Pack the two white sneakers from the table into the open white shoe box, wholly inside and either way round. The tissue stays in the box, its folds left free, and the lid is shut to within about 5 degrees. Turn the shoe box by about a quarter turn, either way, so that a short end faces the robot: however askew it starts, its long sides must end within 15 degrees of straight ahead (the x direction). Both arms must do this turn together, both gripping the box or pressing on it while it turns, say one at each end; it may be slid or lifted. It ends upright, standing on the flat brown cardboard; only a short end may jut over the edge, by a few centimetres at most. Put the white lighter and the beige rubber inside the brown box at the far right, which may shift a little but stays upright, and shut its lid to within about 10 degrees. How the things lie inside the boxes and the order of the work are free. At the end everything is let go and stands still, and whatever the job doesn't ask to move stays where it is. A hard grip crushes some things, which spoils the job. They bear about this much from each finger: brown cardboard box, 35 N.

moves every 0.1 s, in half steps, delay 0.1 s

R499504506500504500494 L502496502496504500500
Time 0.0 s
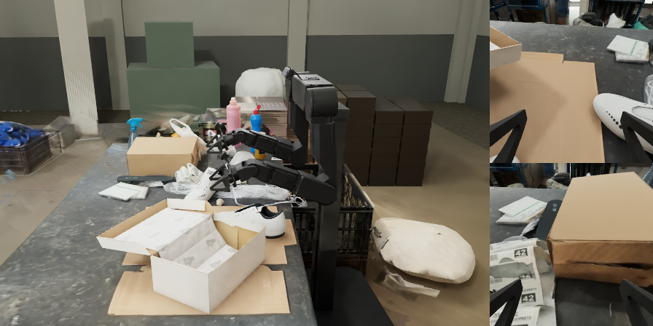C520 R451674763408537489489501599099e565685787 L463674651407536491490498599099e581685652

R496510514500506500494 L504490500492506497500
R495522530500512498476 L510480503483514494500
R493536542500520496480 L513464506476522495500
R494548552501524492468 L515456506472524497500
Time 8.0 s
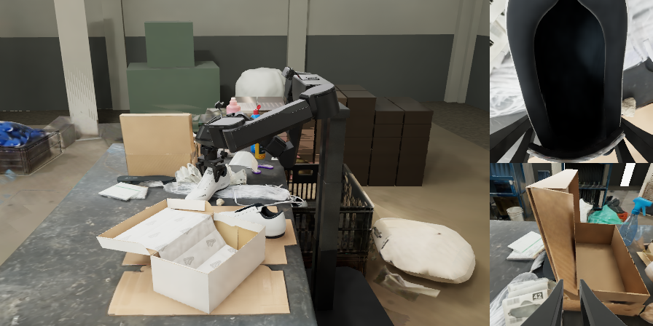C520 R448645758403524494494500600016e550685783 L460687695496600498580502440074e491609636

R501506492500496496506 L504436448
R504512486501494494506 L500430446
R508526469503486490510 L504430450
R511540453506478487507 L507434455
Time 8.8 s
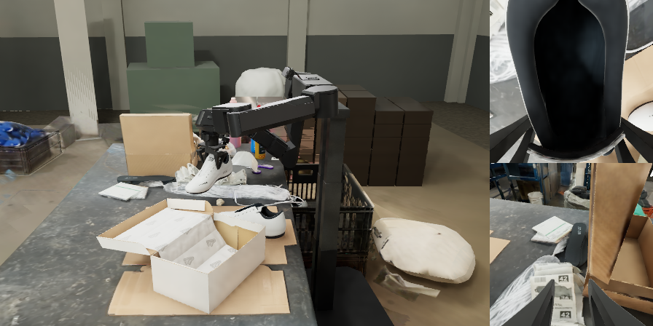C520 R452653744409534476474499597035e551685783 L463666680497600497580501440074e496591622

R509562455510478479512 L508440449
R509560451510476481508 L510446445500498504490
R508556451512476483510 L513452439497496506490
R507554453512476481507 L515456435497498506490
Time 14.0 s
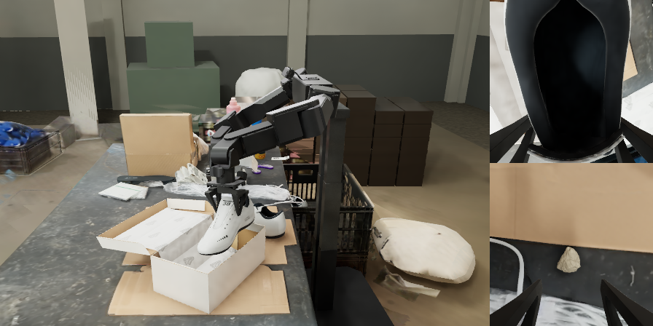C520 R471693675503596473401500490059e481634764 L487654544506598482586486451073e549581583

L494494501
L494494501
L498496500
hold
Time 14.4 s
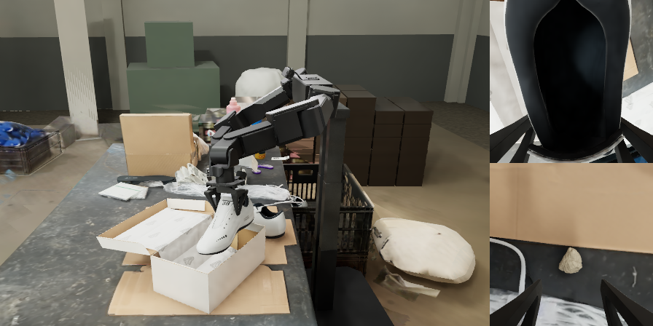C520 R472693674503596473401501489059e481634764 L486654544506598482586486451073e548581583

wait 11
R500500498500504502500 L496516496
R500500498498510502500 L495532489
R504502498494520499500 L499556492
R502504500492530501500 L502568496
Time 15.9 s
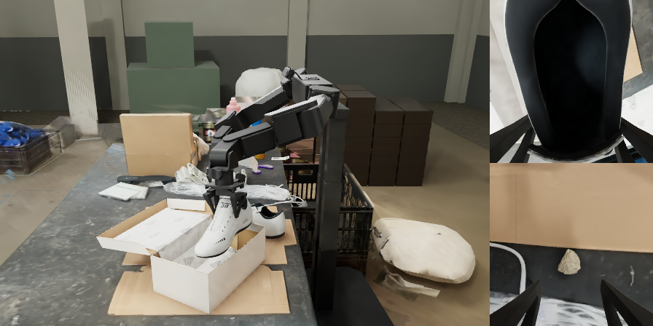C520 R471692674501596472400499495059e481635764 L485657543504598482586487451073e547582583

R512512501490532499500 L504566500
R516510498490534499500 L504562500
R515506496490534499500e521536508 L504558498
R515504496488534499500e519534506 L506556499
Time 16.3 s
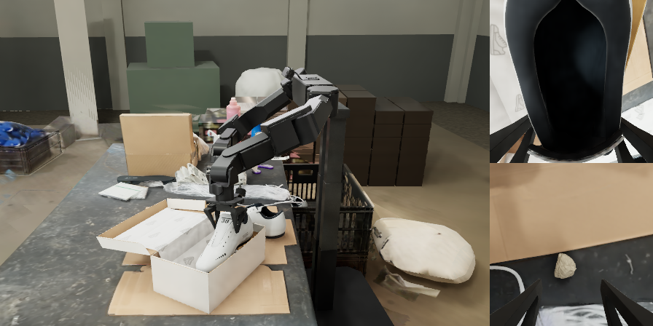C520 R470692673491594467402498521059e484641767 L486669543505598482586487450073e543587584

R509516495490528499500 L508552497
R513530493492524497500 L508550497
R505548491496516498495 L511546495
R506556483498504498495 L513544493
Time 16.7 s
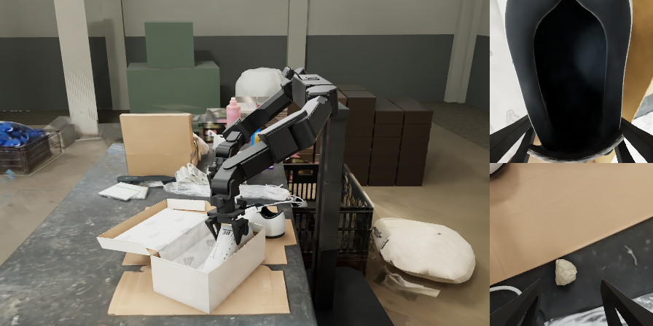C520 R470695673483592463408499539058e487646768 L486678542505598482586487450073e541592585

R503556488502504498492 L515542492
R505554494 L517542492
R508548497 L517534494
R508544497 L515524496
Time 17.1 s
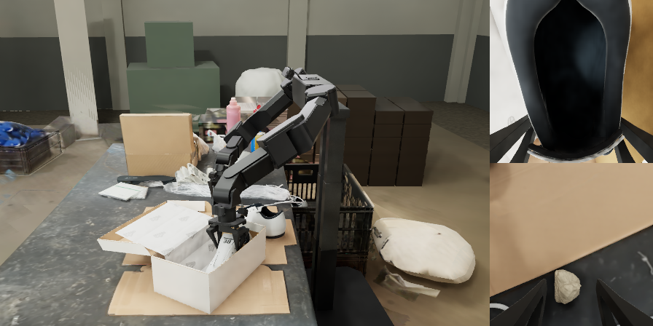C520 R470702672483591462408499540050e489649766 L487685541504598483585488449073e539595585

R509534495 L511514495500498496514
R511528493 L512512497498498496514
R511518493500500498495 L512510497498498496513
R511514493502500498495 L508510503
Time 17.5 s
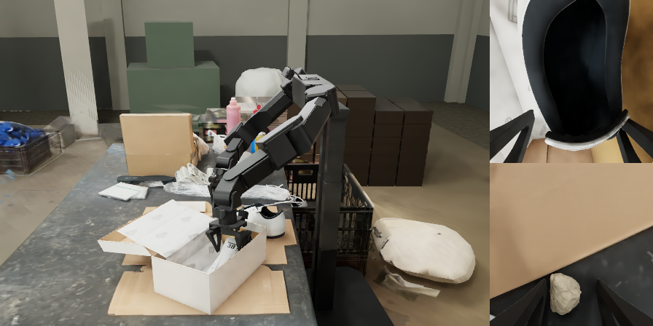C520 R470706672483591463409499540049e490650766 L488686541505598482586487450084e538596586

R511514493502500496492 L508500505
R509512493500502498492 L508492505
R507510493500502498492 L503468510
R509510495500500498492 L498446516
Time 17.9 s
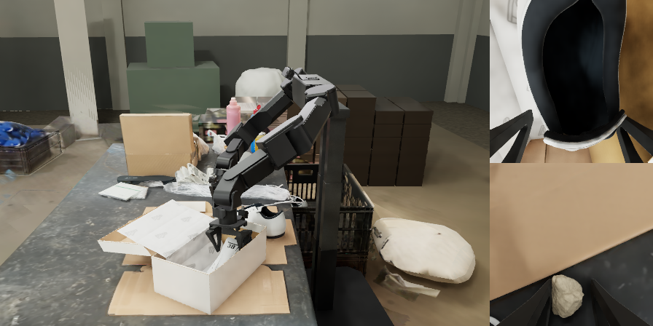C520 R470706671483591463408499540037e490650765 L488685541506598482586486451085e539595585

R506508497500500498492 L500432516
R504508500500502498492 L509434511
R502508500502502498492 L515446514500498504500
R504508500502500498492 L517454514497494508500e554484484
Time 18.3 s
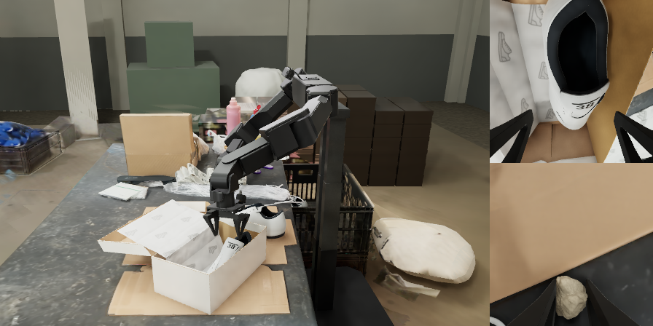C520 R470706671483591463408500540028e490651765 L486672543505598482587487452085e543589584

R504498500502500498492 L526474517494490513500
R504488500504498498492 L530486519493484523505
R504464500506496497492 L542500523489484523507
R502438502508494497492 L544502523489482523506
